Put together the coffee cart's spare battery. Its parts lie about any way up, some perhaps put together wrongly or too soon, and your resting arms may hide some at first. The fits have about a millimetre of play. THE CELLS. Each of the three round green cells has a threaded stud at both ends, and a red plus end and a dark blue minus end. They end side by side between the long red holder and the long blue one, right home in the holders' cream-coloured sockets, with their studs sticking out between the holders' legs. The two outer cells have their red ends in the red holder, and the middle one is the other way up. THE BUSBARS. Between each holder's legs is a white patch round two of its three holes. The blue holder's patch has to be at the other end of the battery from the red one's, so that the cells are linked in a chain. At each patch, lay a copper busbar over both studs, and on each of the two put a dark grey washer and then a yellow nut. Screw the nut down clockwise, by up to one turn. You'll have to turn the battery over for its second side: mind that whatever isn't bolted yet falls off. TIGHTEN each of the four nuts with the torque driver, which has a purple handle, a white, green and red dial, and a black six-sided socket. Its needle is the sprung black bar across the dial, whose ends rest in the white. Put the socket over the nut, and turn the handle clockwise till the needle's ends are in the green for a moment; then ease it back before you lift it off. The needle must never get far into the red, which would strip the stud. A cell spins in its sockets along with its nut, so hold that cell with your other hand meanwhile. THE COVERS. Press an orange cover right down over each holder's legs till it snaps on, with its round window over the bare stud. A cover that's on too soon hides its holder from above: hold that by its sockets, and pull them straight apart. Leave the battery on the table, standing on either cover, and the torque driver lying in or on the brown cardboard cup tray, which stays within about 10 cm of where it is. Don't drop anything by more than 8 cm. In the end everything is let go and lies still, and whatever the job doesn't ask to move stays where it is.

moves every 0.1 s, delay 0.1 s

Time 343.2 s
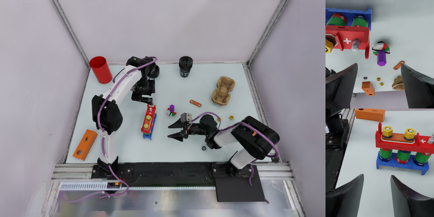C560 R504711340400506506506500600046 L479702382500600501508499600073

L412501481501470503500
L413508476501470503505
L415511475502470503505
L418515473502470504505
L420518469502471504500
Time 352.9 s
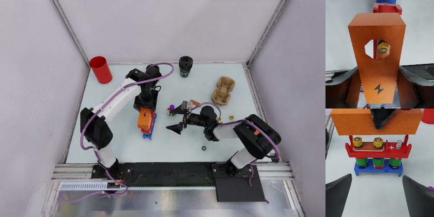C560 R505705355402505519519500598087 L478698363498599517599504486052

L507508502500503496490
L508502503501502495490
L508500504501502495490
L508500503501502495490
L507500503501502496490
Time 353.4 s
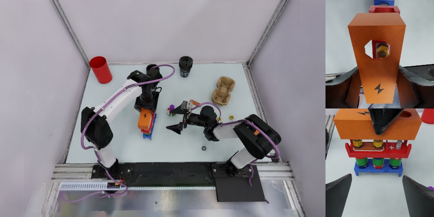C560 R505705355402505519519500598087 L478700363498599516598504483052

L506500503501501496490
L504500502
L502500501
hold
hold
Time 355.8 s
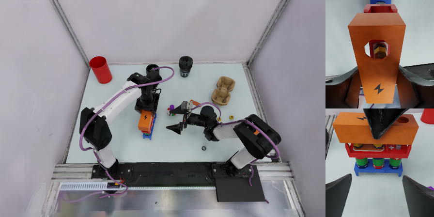C560 R505705355402505519519500598087 L478702361501599515598502481052

L503501504
L503501503
L503501503
L502501503
L502500502
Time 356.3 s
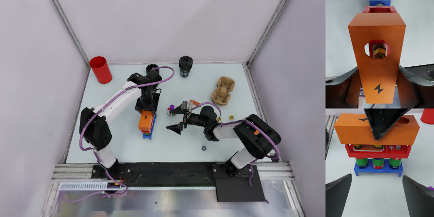C560 R505705355402505519519500598087 L479702362502599516598501481052

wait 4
L500502500499500501490
L500504500
L500506500497500501490
L501508500497500502490
L501508500497500502490
L500508500497500502490
L500508500497500502490
L500507500497500502490
L500507500497500502490
L500507500497500502490
L500507500497500502490
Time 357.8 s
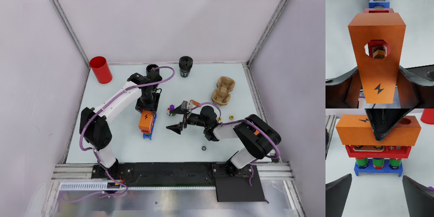C560 R505705355402505519519500598087 L479703363502599517598501480052

L500504500
hold
hold
L500497500
L500497500
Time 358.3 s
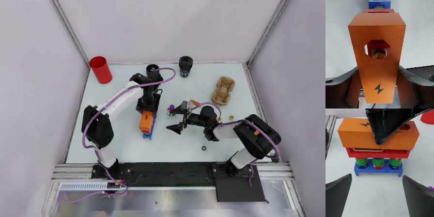C560 R505705355402505519519500598087 L479705363500599514598502480052

L500497501
L500497501
L500498501
hold
hold
hold
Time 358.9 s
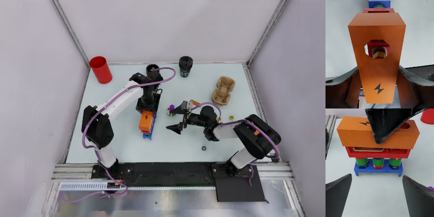C560 R505705355402505519519500598087 L479705363500599514598502480052

L501502501502500498490
L502504501503500497490
L502507501504500497490
L501510499504500497490
L501510500504500497490
L501509501504500497490
L501510501503500497490
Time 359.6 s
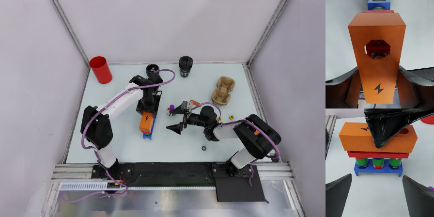C560 R505705355402505519519500598087 L479708362501599515598502480052

L501511501503500497490
L501511501503500497490
L502510500503500497490
L502512500
L501515500
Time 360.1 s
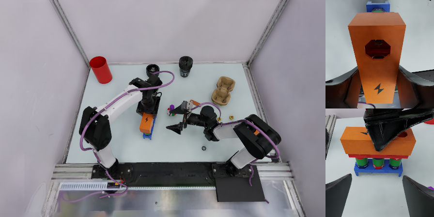C560 R505705355402505519519500598087 L479710362503599517598500480052

L500518500500500500490
L500520500
L500520499
L499518499
L499514499
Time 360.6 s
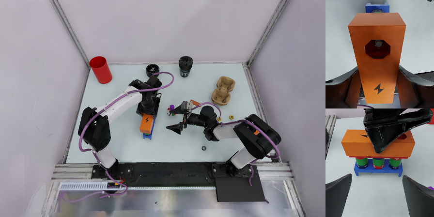C560 R505705355402505519519500598087 L479712362504598518598500480052

L499511499
L499511499
L499511499
L499510499
L500507499
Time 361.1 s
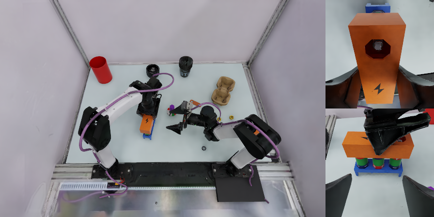C560 R505705355402505519519500598087 L479713362504598518598500480052

L500507499
L500503499499500500523
L500499499499500500523
L500499499499500500520
L500497500
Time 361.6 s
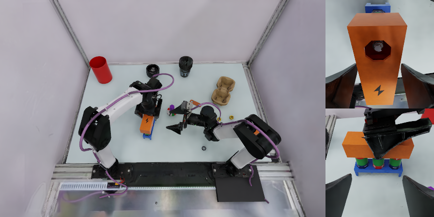C560 R505705355402505519519500598087 L479714362503598517598500479073

L500496500
L500496500
L500496500
L500496500
L500496500
L500496500
L500497500
L501496501
L501497501
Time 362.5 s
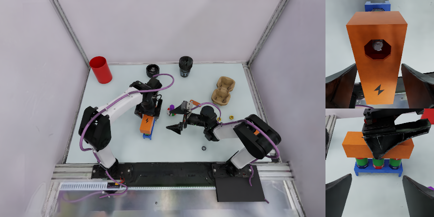C560 R505705355402504519519500598087 L479714362503599516598500479074

L501498501
hold
hold
hold
R491509505503502501475 L499496498499499501500
R482518510505503503475 L497492496
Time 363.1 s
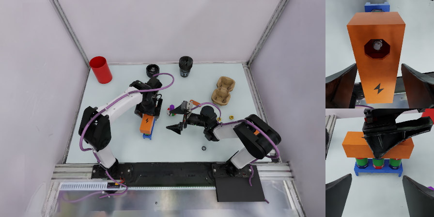C560 R504705355402504519519500598084 L479713362504599517598500479074

R476535511502503500466 L495487494497499502500
R474545509499503497482 L493485491496499503500
R475531512501503498488 L494478492497499503500
R474516515504503500500 L495473492497500502500
R474509515505502501500 L499470501501504500500
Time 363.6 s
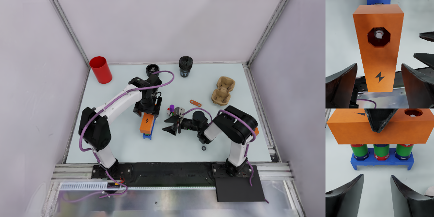C560 R498721354402510519519504598046 L479708361503599515598501479074

R474509512504501500500 L503469508505509498500
R481507509503501500500 L485482498505517499492
R488503508503501500500 L465495486503524500492
R494501507503501500500 L442504472502527501484
R495500507503501500500 L429505467503528500489
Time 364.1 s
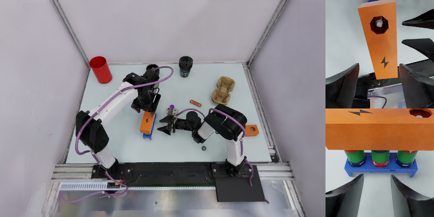C560 R491724356402510519519503598046 L477699361506598518594500467067

R495500507 L434504471505525498485
R495500507 L442506474505522498492
R496500506 L457508482504515499491
R498502504 L468510487502508499500
R499502501 L483509493501505499500
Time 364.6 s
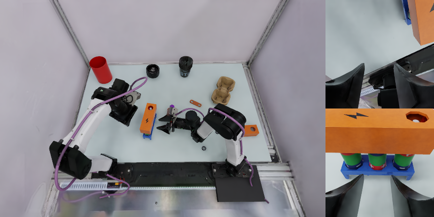C560 R490724358402510520520500598046 L450699348511597520584502446048

L493508496500503499500
L499507498499503499500
L500506498
L500506498
L500506498
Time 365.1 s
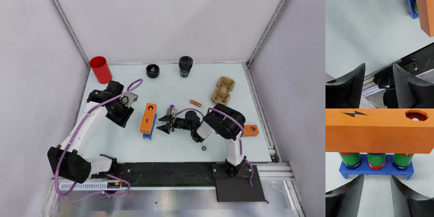C560 R490724358403510520520500598046 L447700347512597521582502443047

L500506499
L500503500
hold
L501499502
hold
